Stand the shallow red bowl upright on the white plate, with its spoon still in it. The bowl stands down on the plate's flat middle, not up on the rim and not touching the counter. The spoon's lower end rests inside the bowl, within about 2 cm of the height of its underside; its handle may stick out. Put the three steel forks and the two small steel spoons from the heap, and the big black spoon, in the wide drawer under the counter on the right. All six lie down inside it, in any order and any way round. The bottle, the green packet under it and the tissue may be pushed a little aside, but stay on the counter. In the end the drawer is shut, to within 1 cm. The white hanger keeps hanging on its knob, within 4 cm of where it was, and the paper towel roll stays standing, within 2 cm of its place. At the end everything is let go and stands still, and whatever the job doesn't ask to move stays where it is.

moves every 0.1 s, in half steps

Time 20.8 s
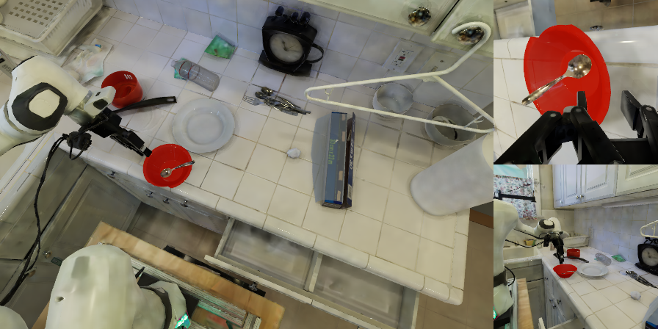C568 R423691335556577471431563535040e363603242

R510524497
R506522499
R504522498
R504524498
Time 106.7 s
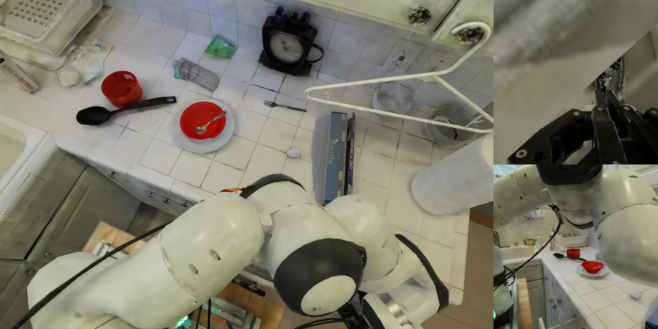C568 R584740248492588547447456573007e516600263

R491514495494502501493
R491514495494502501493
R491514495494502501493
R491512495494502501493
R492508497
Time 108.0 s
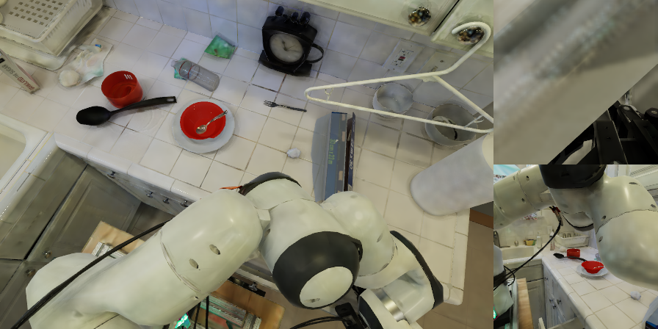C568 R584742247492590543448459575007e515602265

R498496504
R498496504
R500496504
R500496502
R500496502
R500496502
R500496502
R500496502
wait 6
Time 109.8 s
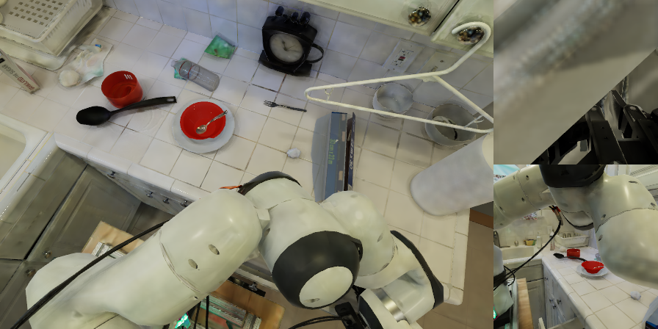C568 R583742248491589544449458575017e515601266

R497468488486504502500
R491436477473508505500
R481394472457512507500
R472364477447512508500
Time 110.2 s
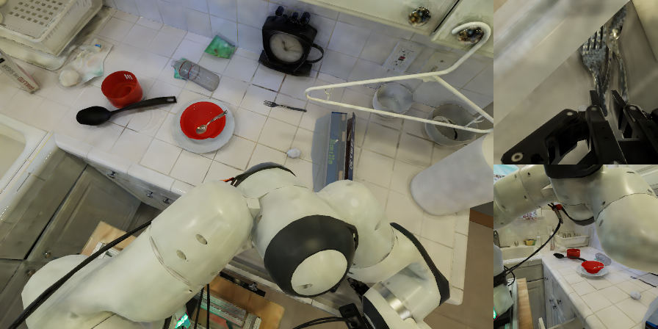C568 R583736244491592538452463579017e513597268

R461338485441512507500
R453324493439512505500
R444320496437514503500
R440320495439514501500
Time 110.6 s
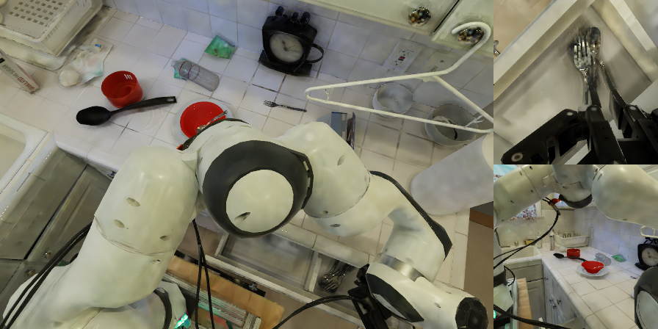C568 R578707243488599507457489590017e493582284

R425340522446518496500
R412358548453522491500
R396394583463524486500
R385418606472526481500
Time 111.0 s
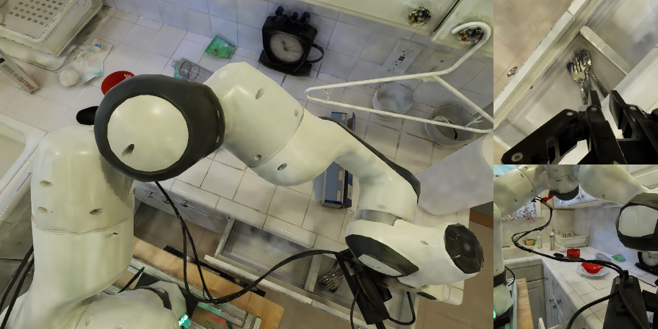C568 R566686252491599488467508594017e468572294

R382438617476526477500
R384446619479526475500
R391454620483526474500
R399458621487526472500
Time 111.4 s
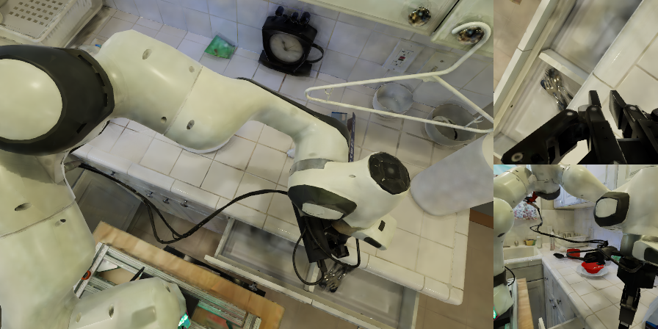C568 R546680273496599484481515597017e439569296

R409468624491526473500
R415476629495524471500
R418486637501524470500e345556478
R419490642503524470500e354564475
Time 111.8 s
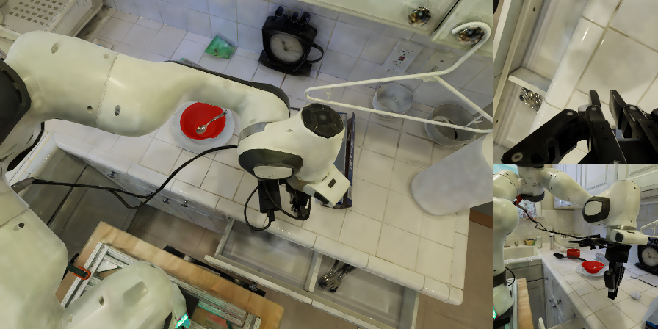C568 R529679294503599485495516599017e416571292

R427492647505524470500
R434494653505524472500
R447496665505522476511
R459500677506522479511
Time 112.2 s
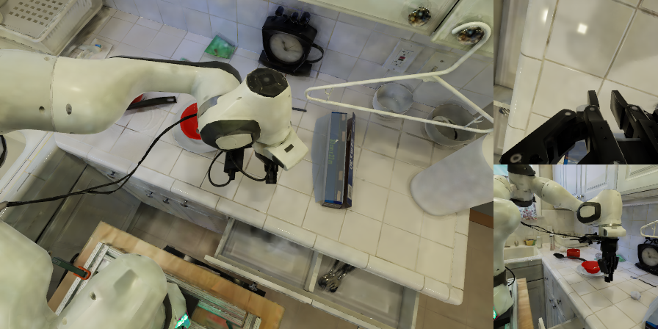C568 R516679317511599489508511599024e402577288

R476502687506520485508
R488506692505520489500
R497508697505518491500
R505512702505516493500
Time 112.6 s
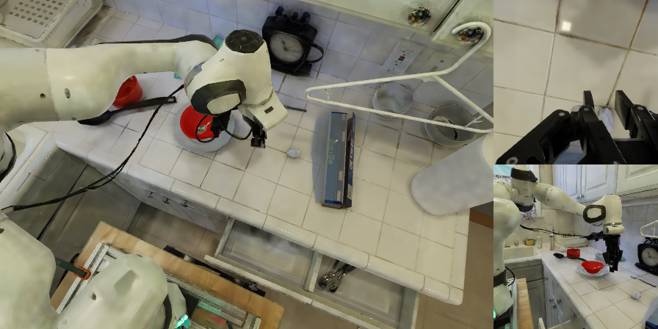C568 R511679343514599492517505598028e401583291

R523518702504514496500
R535524701504514498500
R571536687506510505500
R601546675505506511500
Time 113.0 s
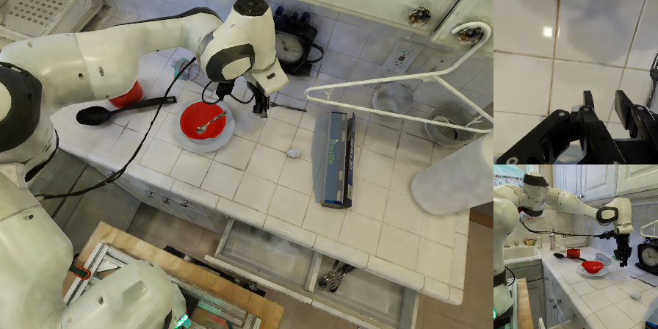C568 R515681369512599496523501597028e414589300

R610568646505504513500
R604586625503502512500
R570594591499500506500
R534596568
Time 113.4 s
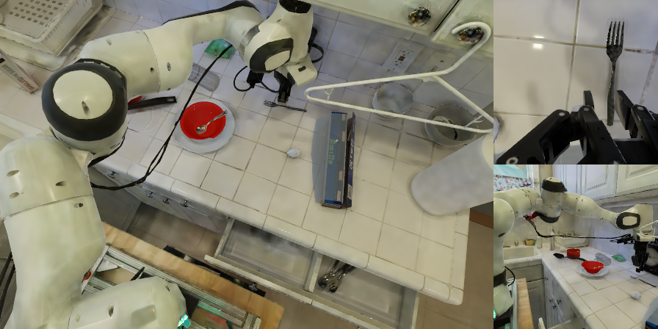C568 R531690383505600500526499597028e436597308

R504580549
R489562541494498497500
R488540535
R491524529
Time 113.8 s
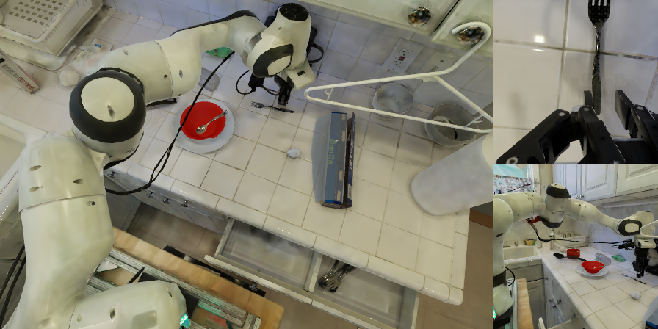C568 R531697385506600498525501597028e440603309

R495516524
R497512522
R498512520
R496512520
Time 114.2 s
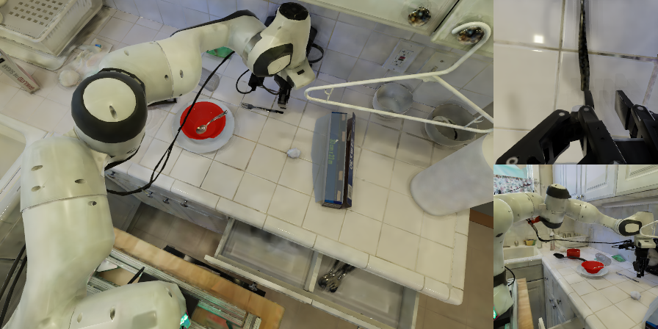C568 R531697386506600498525500597028e440604310

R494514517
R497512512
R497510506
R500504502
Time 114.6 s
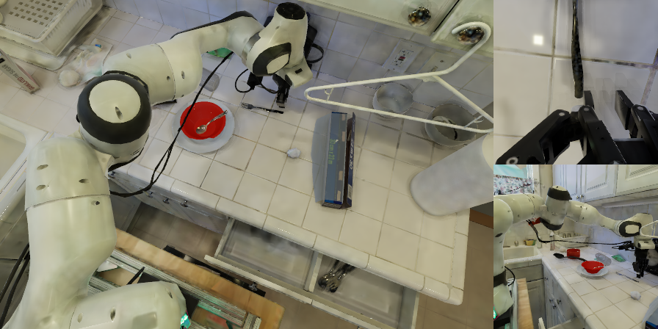C568 R531699388506600497525501597028e441606310

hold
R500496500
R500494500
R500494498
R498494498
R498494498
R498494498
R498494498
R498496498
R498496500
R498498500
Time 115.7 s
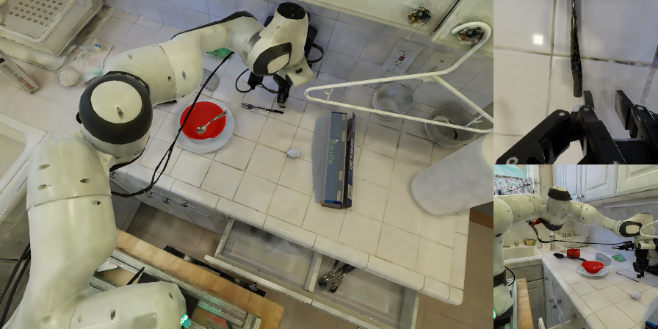C568 R531699388506600497525501597028e441606310

R498498498
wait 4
R464498494
R430494492
R407494489502496498500
R397496488
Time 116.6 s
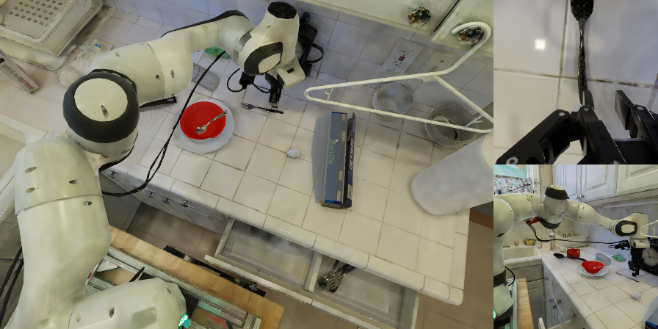C568 R522699388505600497524502597028e435604309

R413498486502496496500
R435502484502496496500
R463502488
R485500490
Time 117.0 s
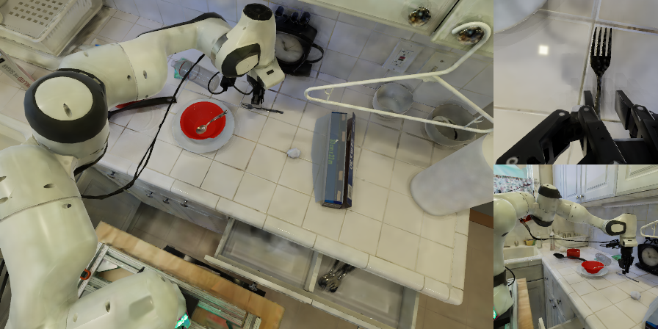C568 R510699386505600496522502597028e425602307

R501498494504498496500
R506496499504498496500
R508496501505498494500
R508496503505498494500
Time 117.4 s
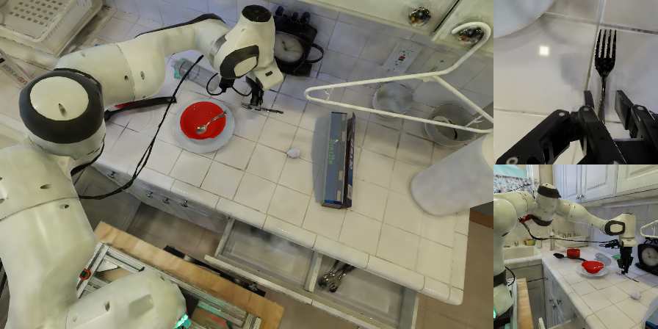C568 R510699386505600497523502597028e424601307

R506498505503496494500
R506498505502496496500
R504498502
R504500500
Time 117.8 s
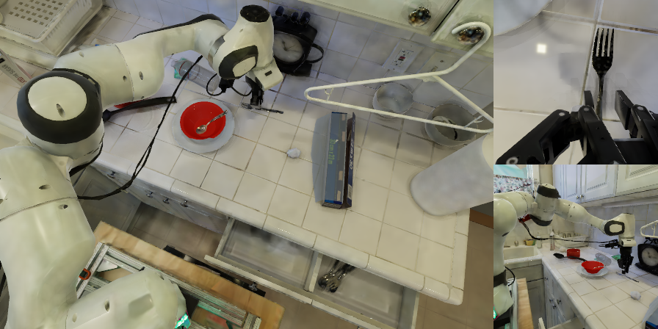C568 R510699386507600498522501597028e423601307

hold
hold
hold
hold
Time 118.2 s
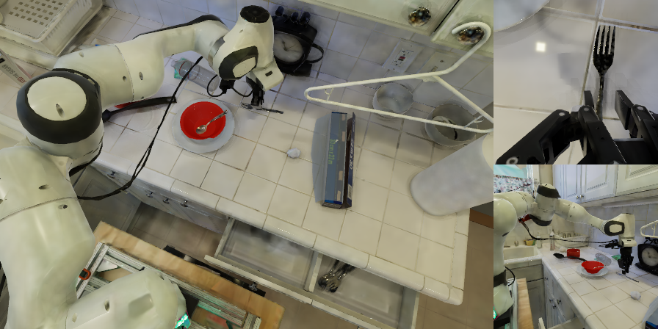C568 R510699386507600498522500598028e423601307

hold
R498506502
R498514502
R498518502
R500522500
R502524500500502500500
R504526500
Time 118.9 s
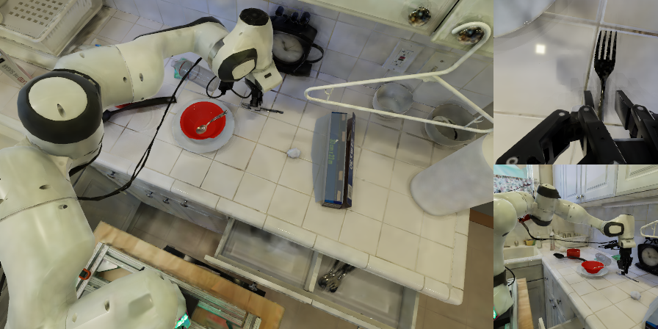C568 R509701386506600498522500598028e423601307

R506522501
R508518501
R510514501
R510512503
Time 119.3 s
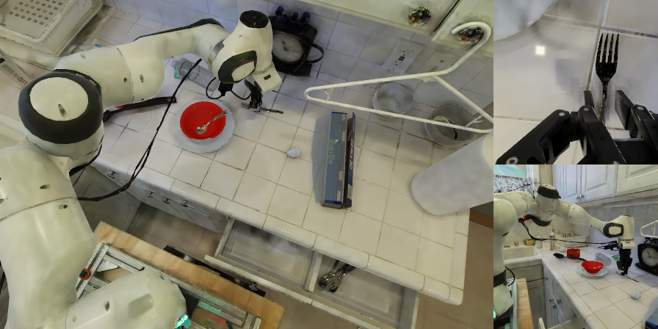C568 R509702386506600499522500598028e423602307

R510512503
R508510503
R506508505
R503504506
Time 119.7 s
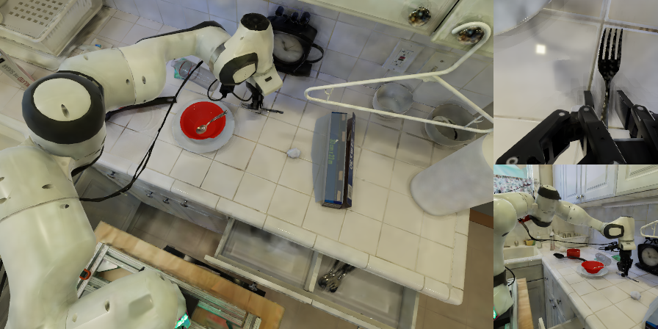C568 R510703385506600498522500597028e423603307

R501500508
R499498506
R500498504
hold
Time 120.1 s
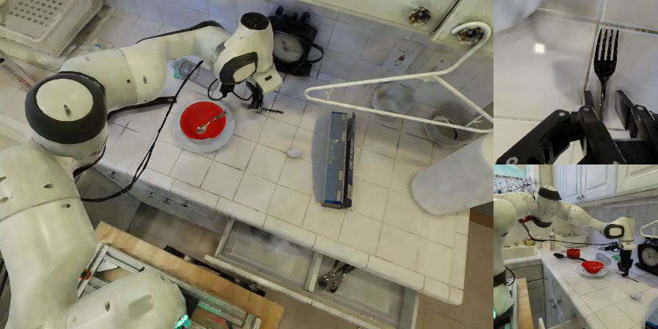C568 R510703386507600498522500598028e424603307

hold
R498498498500502500472
R498498498500502500472
R498498498500502500476
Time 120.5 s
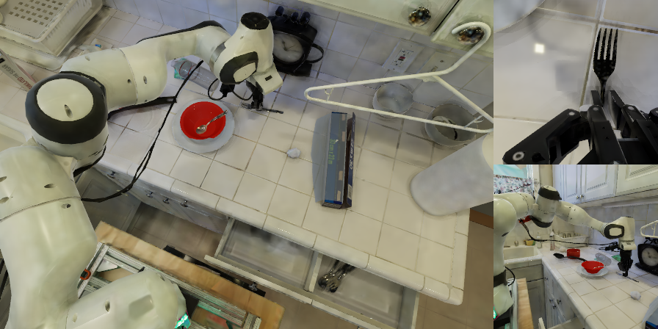C568 R510703386507600498522500598010e424603307

R498498498500502500486
R498498498500502500495
R498498498500500500495
R498498498500500500495
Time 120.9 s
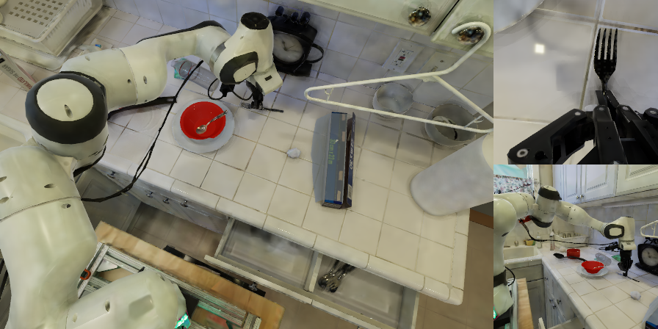C568 R510703386507600498523500597006e424603307

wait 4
R498478498
R498458498
R497432494
R491416487
R485402476
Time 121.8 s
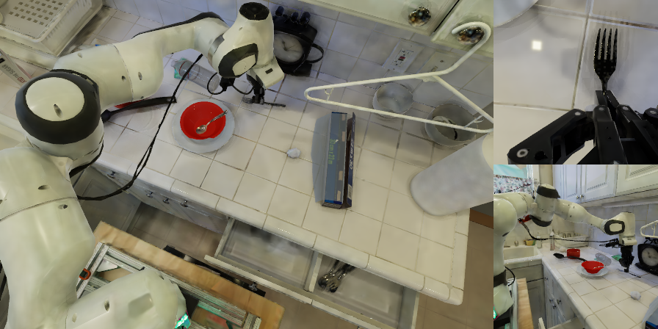C568 R511695388509600500522498597006e422601306

R482394466
R482422466
R483452470497500506495
R487480474495498506495
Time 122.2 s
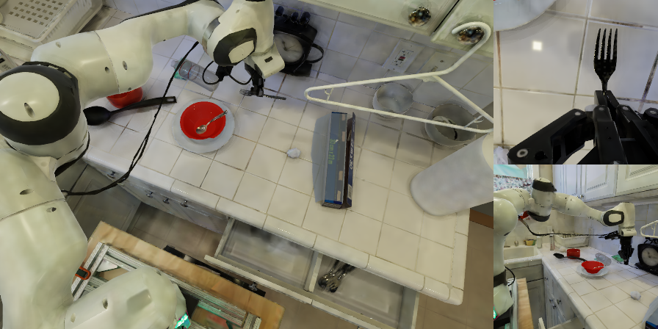C568 R510684386508600501523497597006e420595304

R493496477494498503495
R496498479494498501495
R496498481496498502495
R493496487
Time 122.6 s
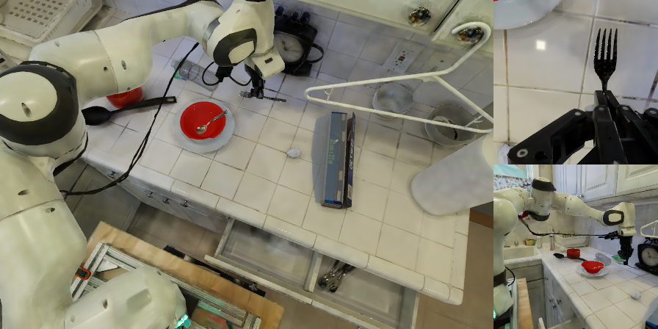C568 R510684384508600499524499597006e419594304

R493496491
R494496497
R496496500
hold
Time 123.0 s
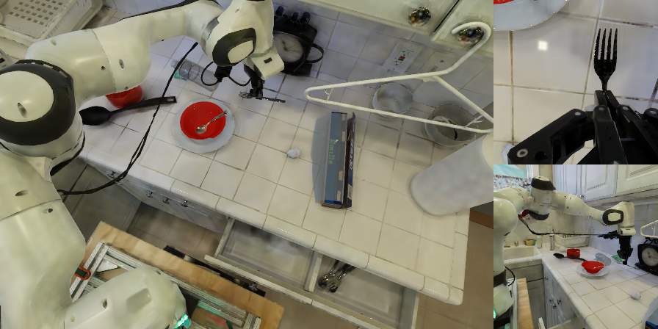C568 R509684383507600498523500597006e419593304

hold
hold
hold
R502502502
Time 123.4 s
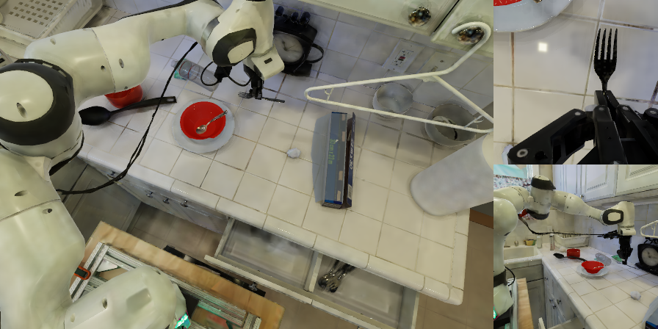C568 R509684383507600499523500597006e418592303

R504502502
R504502502
R504502502
R504500502
R504500502
R504500502
R504500502
R504500502
R502500502
R502500504
hold
R503488472504498482495
R505476438508498465495
R499468383506502464495
R491462338503504470495
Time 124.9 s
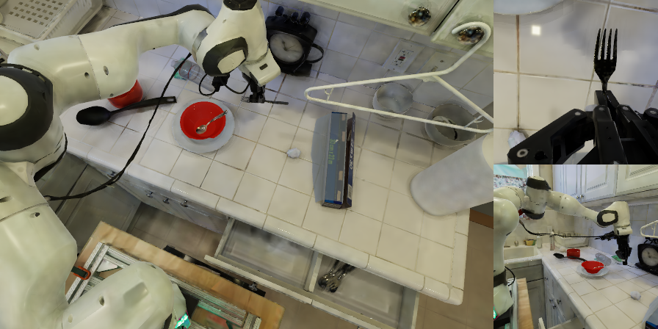C568 R511682376519598501522495597006e410591299

R494460310502506482495
R503462299501508492495
R515468298498508502495
R525472304495510507495
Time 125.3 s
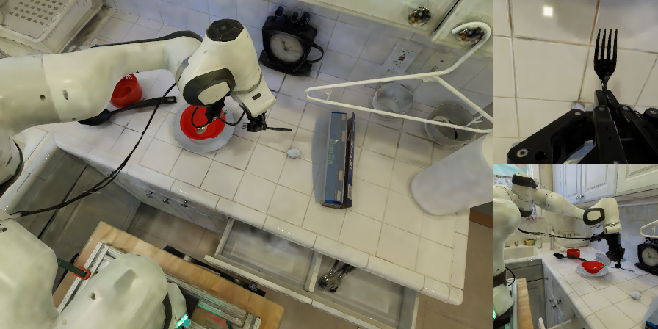C568 R512678348525597496524498597006e397588291

R534476313493508511495
R539480317490508513495
R549482322490506515495
R554484327492504517495
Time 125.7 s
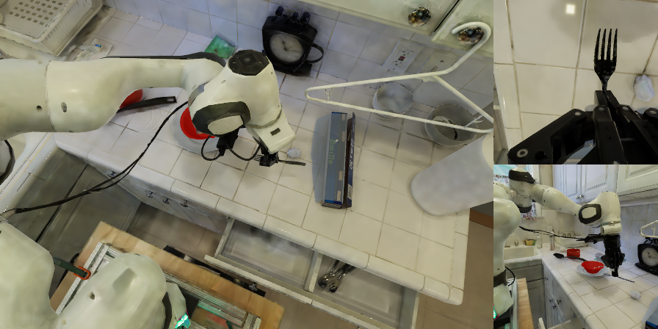C568 R520677321521597488527506596006e399583289

R569486335496502518495
R579486340500502516495
R586488347502500516495
R592488352504500515495
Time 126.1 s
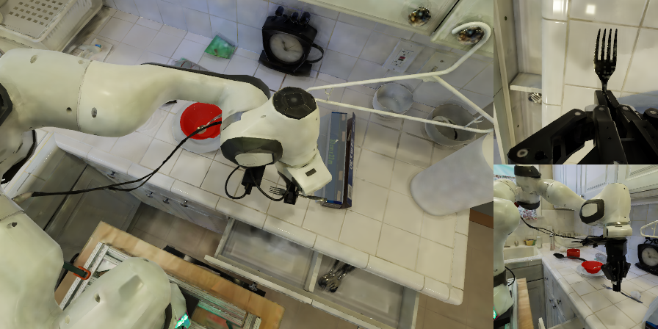C568 R533676296514598484527512596006e410579294

R593488354504498515495
R597486356505498513495
R599488358505498513495
R602488365505498511495
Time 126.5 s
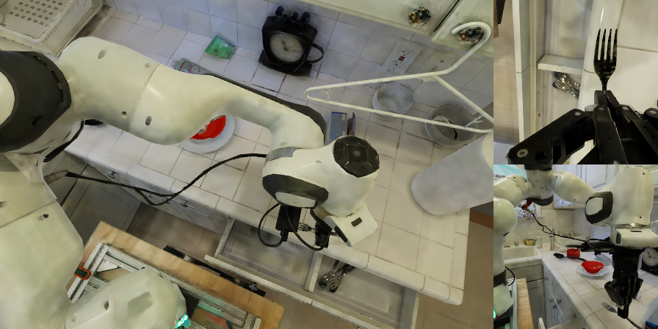C568 R547676272507598484525514596006e431574298

R611500376507498513495
R616512383508498515495
R623526393512498519495
R626534400515498524495
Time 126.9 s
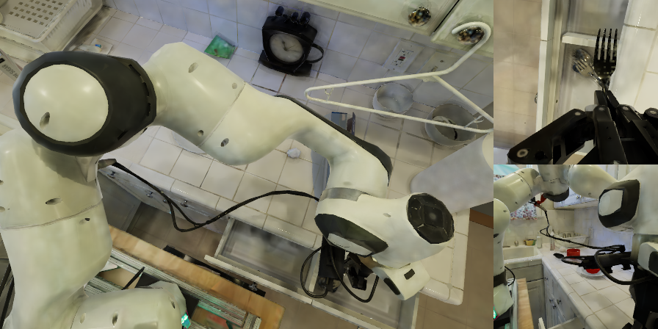C568 R564679253499599486523514596006e458573297

R628542406519498526495
R631544408519498528495
R627552414519496526495
R623560415517496526495
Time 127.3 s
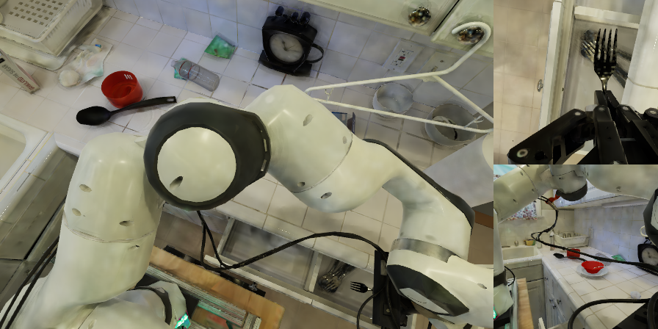C568 R582686238487599497521505598005e488576285

R591590442518490518495
R560618467519486512495
R535640494524480505495
R523646513529478497495
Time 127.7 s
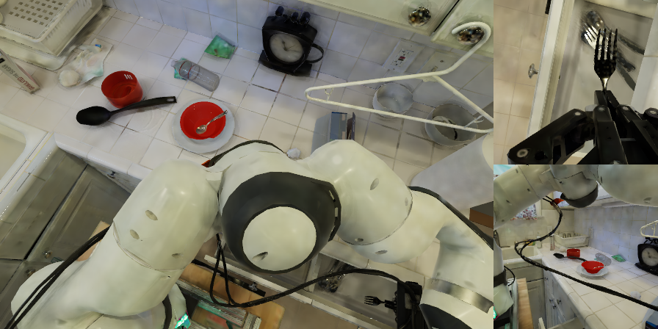C568 R591700233482598510513492599005e505584273

R518636518533474490495
R520622514536472484495
R517602514537468478495
R515586514537466476495
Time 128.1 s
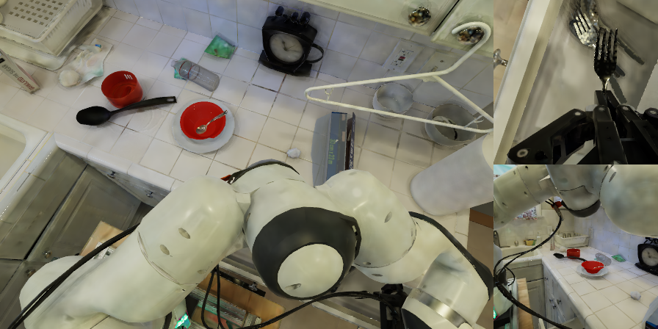C568 R593716236486595527496473596005e512591267

R506572517533464474495
R500566520530462471495
R492562521522460468495
R483562522518460468495
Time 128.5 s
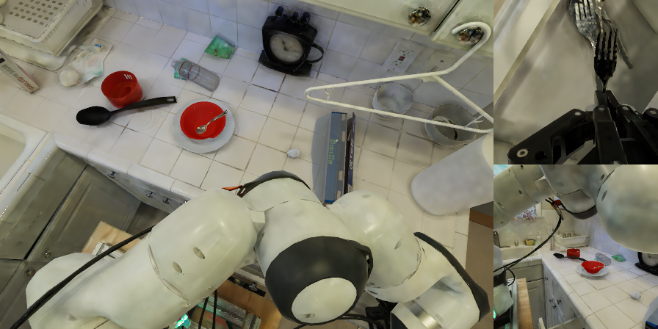C568 R594724241493591540471460587005e515593262

R471562521512458467495
R463564520506456468495
R458566515497456470495
R454566513491454471495
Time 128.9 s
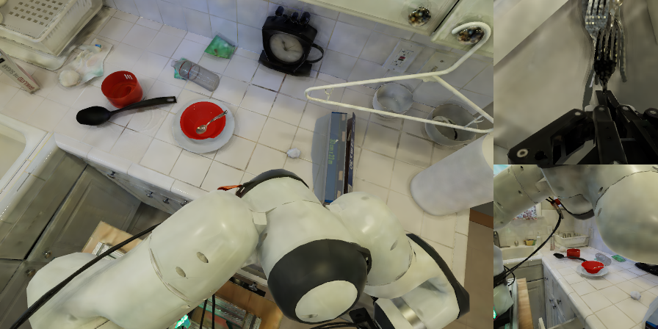C568 R591731246498590544445462574005e514594263

R453570509481456476495
R451572506474458481495
R456568501470466484495
R460564495471472489495
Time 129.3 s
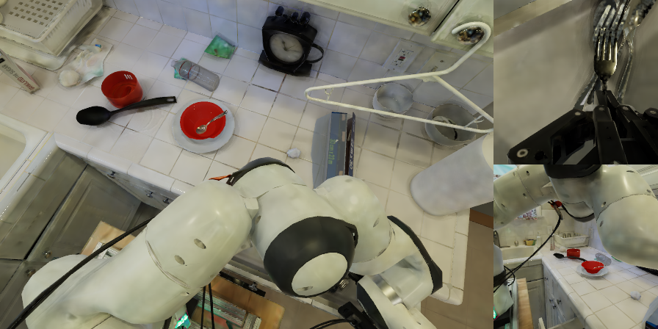C568 R586738250499593536426475563005e512596269

R467552486477480493495
R476540483482488496495
R484528480488494497495
R489520477490498497495
